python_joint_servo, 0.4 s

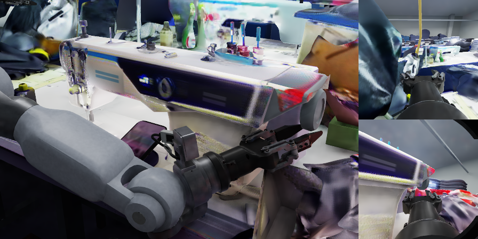R joints 131 -45 -79 22 6 36 -48, 351 -942 125, 80 -55 24, -59 -80 14, 46. L joints 38 -47 -4 -112 -59 33 -33, 655 205 226, 95 -14 -28, -15 -99 0, 90. Camera -294 -1108 419, 76 51 -40, 56 -83 0
right.servo_j([2.287, -0.790, -1.381, 0.391, 0.113, 0.631, -0.837])
right.gripper.move(0.046)
left.servo_j([0.668, -0.820, -0.076, -1.950, -1.026, 0.575, -0.569])
left.gripper.move(0.090)

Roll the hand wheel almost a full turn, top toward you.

right.servo_j([2.235, -0.841, -1.340, 0.529, 0.143, 0.563, -0.849])
right.gripper.move(0.045)
